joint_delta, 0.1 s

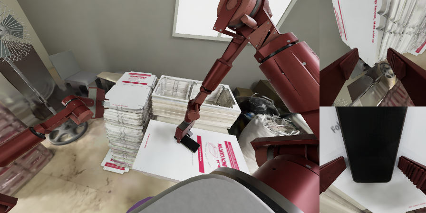R joints 37 90 -79 -112 -46 -13 31, 387 -395 46, 0 0 -100, -34 94 0, 92. L joints 13 86 -19 -76 -36 64 48, 732 11 219, 65 -35 -67, -59 32 -74, 50. Base. Head -28 40. Camera 90 -24 693, 66 -38 -65, -46 -89 5

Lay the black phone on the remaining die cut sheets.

R501498500500500495499500 L500500500500500500500499 E500499
